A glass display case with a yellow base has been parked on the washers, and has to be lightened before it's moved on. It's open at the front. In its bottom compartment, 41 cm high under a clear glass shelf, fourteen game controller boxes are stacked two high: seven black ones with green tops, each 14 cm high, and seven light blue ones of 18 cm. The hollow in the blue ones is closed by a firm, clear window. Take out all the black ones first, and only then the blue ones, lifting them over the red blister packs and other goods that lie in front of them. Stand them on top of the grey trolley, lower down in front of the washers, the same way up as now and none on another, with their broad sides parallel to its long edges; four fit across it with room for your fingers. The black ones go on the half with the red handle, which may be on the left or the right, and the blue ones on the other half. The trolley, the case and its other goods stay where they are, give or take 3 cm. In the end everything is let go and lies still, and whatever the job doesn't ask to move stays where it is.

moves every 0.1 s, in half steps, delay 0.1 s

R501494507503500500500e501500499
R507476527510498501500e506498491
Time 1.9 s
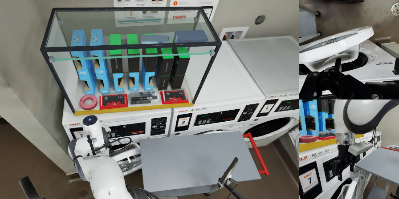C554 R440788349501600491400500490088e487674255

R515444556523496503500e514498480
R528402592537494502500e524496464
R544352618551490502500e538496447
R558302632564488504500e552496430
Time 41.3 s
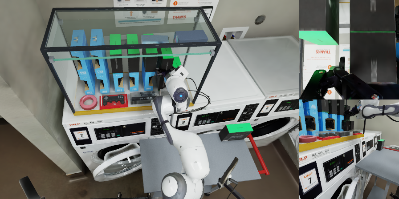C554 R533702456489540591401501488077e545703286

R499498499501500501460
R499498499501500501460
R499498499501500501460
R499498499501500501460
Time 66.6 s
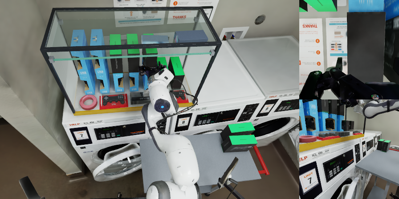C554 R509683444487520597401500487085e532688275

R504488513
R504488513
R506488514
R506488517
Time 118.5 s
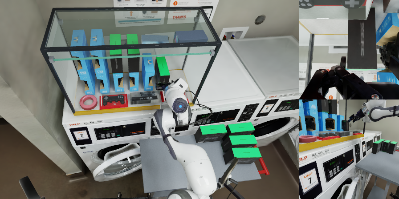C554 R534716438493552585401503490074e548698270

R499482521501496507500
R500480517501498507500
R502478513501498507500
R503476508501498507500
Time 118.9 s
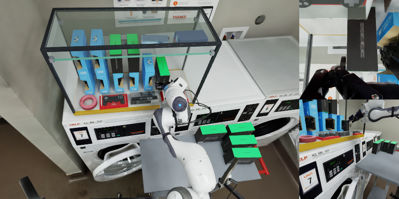C554 R534717440492552585401502489074e548699272

R503474506501498507500
R504474504501498507500
R501474504501498507500
R500476503501496504500
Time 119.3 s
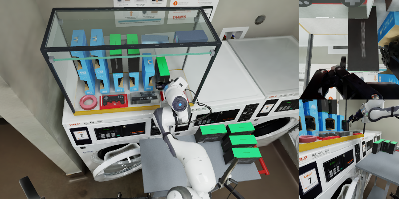C554 R534717441492552585401502490074e548699272

R496482501
R497490500
R497498500
hold
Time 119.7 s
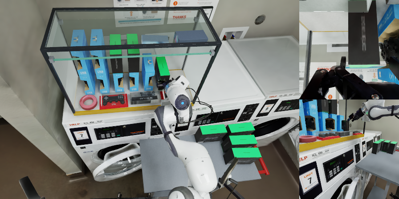C554 R534714441490552585401500488074e550701273

hold
hold
hold
hold
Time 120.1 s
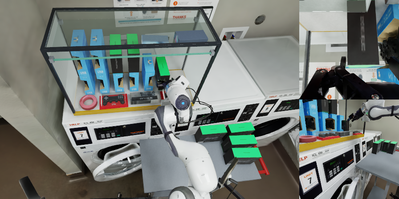C554 R534714442489551585401500487074e550701273

hold
hold
R501504507500502500511
R504508516500500500511
R504512524500500500511
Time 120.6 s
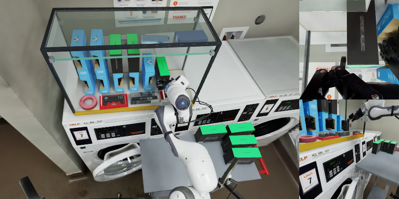C554 R534714442489552585401500487079e550702273

R505512530
R503512531
R503510528
R503508525
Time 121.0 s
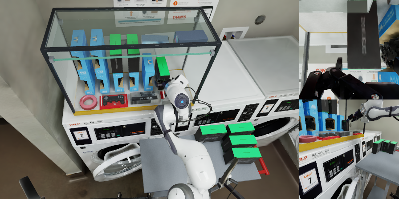C554 R534716444489552585401500487085e550702276

R504508524
R504506524
R504506524
R504506527
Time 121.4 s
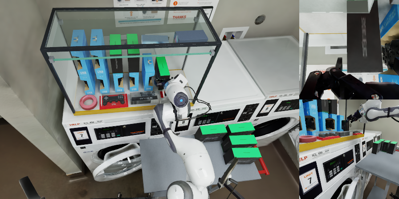C554 R533718447489553584401500487085e549703278

R504508527
R505508530
R503510531
R505510532
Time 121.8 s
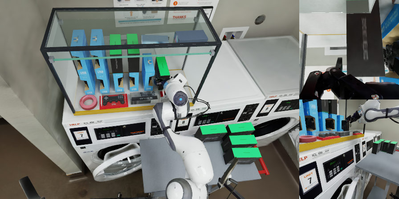C554 R533720449489553584401500487085e549704281

R505508532
R506506531
R506504528
R507502527
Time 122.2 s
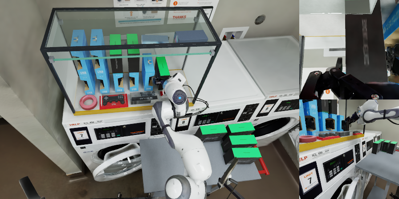C554 R532722453488553584401499487085e548706284

R510500524
R510500524
R509500523
R510498518506500497492
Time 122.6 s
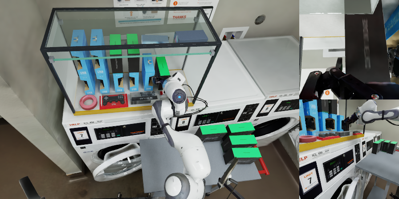C554 R532723454488553584401498487085e548707286

R510494515506500497492
R510492513506500497492
R511492511
R510492510
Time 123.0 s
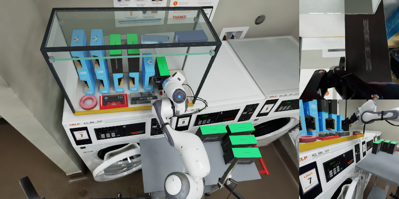C554 R532724455487553584401499486077e548708287

R509492508
R504494507
R501496504
hold
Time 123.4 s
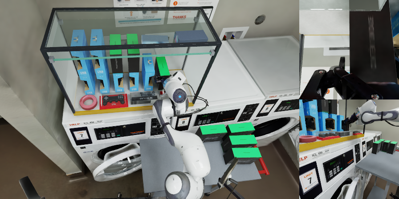C554 R533723456488552585401500486077e548709288

hold
hold
R499498499500502500460
R500500497499502501460
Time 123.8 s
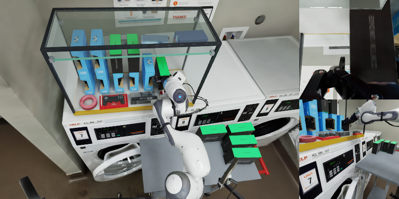C554 R533723457488551585401500486077e548709288

R500500497499502501460
R500500497499502501460
R500500497499502501460
R500502497499502501460
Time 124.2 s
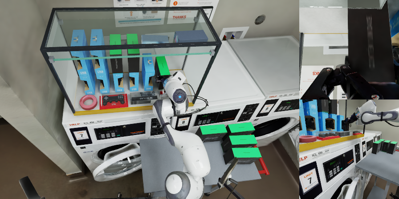C554 R533723457488551585401500486062e548709288

R500502497499502501460
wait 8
R500490494
R500480492
R500460492
R501442493
R501424490
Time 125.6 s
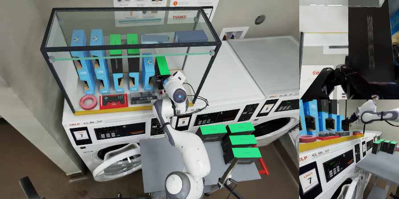C554 R533721457488551585401500486061e548709288

R503412489
R503424472
R504440453
R505460426
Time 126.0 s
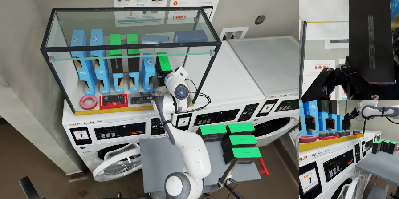C554 R534711456489550586401500487061e548708287

R508474404
R505488395494500497490
R502498387493502496490
R496504384491504497490
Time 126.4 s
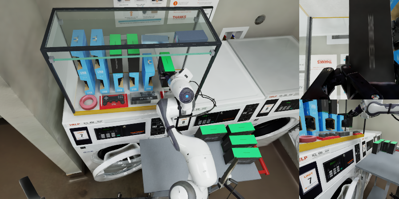C554 R537704446489548587401499487060e551705278

R493508384491506497490
R489512405492506500490
R492514405492510500490
R493516407490514502490
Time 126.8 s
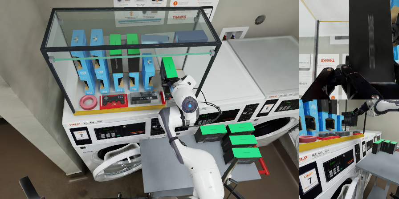C554 R539701432491549587401501489060e553701264

R498514400490518502490
R496518415492516500490
R503522414490522499490
R506524414489530500490
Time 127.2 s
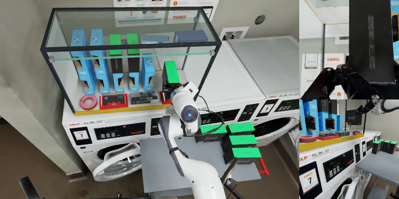C554 R541697417496549587400500496060e551697249

R510522409489534500490
R519524406487544499490
R527532404486550497490
R525542423486544497490
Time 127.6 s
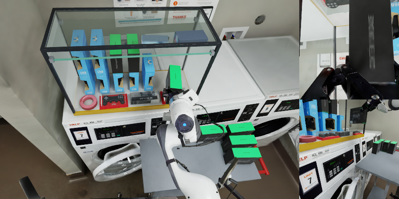C554 R542693405507549587400498509060e545693237

R532552428486546497490
R537560428487550499490
R533560446489542500490
R539568440489544500490
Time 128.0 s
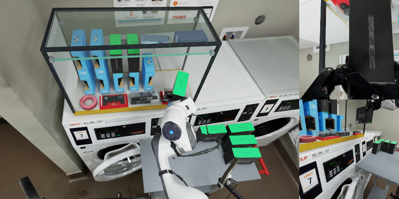C554 R546691393525550583405499530060e536689226

R546576439490548502490
R542576449490542502490
R546582444490544502490
R553588440492546500490
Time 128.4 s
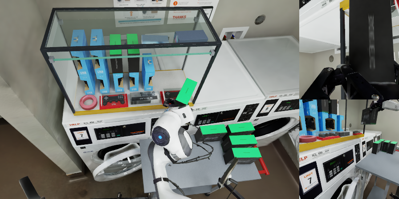C554 R551694385540550577412498547060e529687220

R550586446492542500490
R553594443492544500490
R556600440492546500490
R555596444492544500490
